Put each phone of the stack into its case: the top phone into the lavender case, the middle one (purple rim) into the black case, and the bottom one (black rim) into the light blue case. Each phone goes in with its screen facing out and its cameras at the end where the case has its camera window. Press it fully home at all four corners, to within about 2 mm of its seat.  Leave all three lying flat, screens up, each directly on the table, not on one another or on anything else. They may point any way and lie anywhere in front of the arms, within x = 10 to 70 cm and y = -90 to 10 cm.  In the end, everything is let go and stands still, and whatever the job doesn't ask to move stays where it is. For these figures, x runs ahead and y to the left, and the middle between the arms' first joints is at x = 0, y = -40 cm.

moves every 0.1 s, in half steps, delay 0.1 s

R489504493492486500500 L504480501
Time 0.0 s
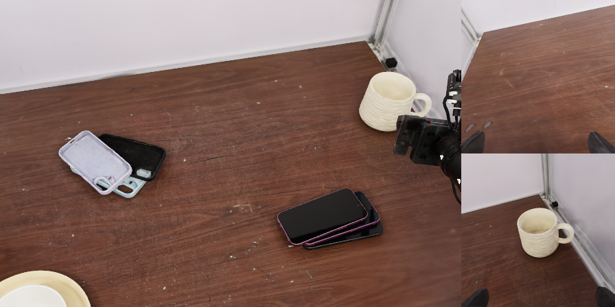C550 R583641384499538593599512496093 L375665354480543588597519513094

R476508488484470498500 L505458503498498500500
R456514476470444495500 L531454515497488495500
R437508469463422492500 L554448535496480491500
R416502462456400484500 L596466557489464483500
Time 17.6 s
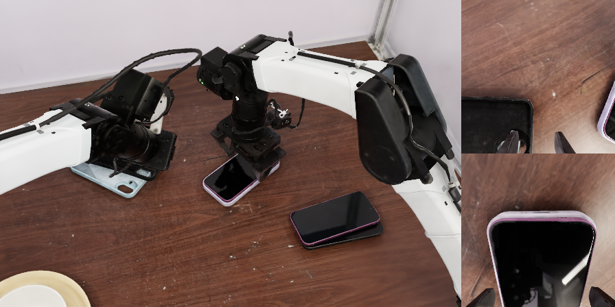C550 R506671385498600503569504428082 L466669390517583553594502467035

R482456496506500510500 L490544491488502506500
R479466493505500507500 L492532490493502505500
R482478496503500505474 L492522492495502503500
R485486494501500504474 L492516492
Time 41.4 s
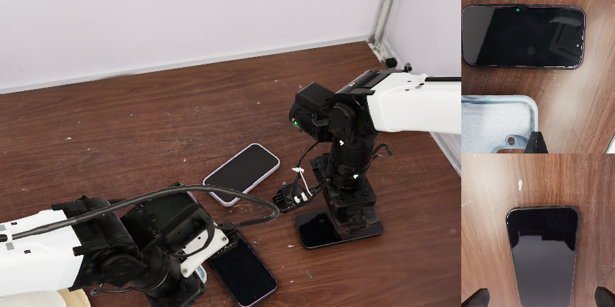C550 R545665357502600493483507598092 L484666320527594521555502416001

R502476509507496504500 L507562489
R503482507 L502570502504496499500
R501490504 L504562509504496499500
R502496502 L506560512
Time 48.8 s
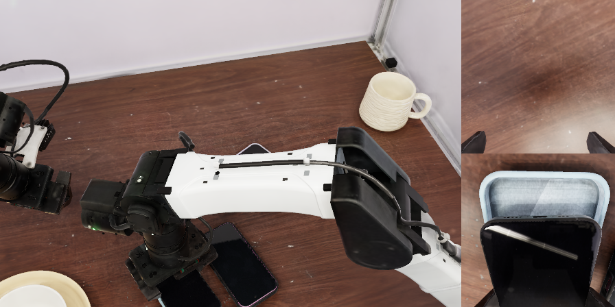C550 R480671328498600499582502558072 L418663362505591541598504479092

R486480517503508507490 L502492502
R488480518503508507490
R490482516503506505490 L499502496
R497488514502506502490
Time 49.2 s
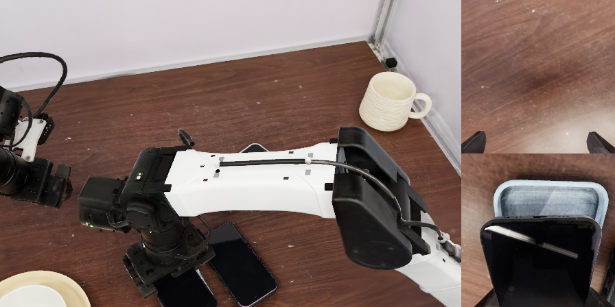C550 R478670328496600500583504556072 L419661363506591541598503479092

R500492508
R503500503
R504502499
hold
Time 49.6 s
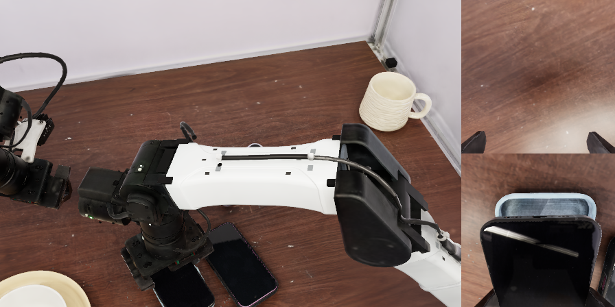C550 R478669330495600500584504554072 L419661363506591541598503479092

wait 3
R498504502
R496506507500502500490
R496508509
R493508511
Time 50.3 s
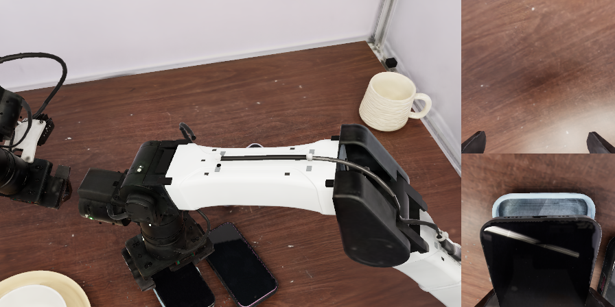C550 R478670330496600500584504554072 L419661363506591541598503479092

R493506513
R493504513
R493504511
R496502507
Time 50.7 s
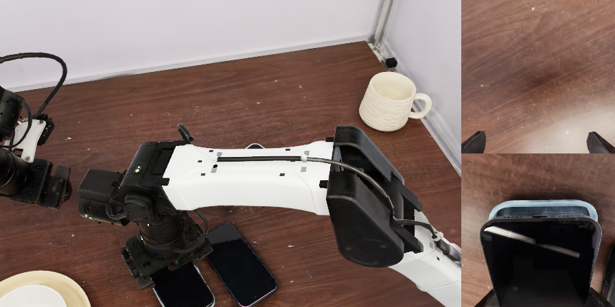C550 R477671331496600500585503553072 L419661363506591541598503479092

R494502507
R495500505
R495500505
R495500505
R495500505
R495500505
R495498505
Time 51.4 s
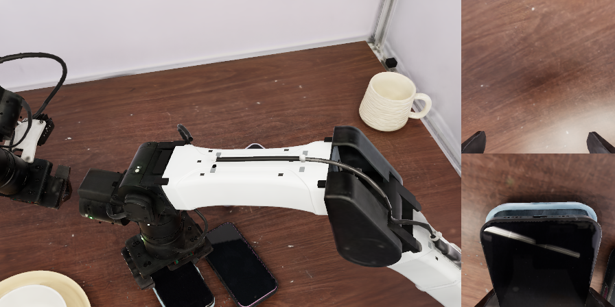C550 R477671332496600500585503553072 L419661363506591541598503479092

R495498503
hold
hold
hold
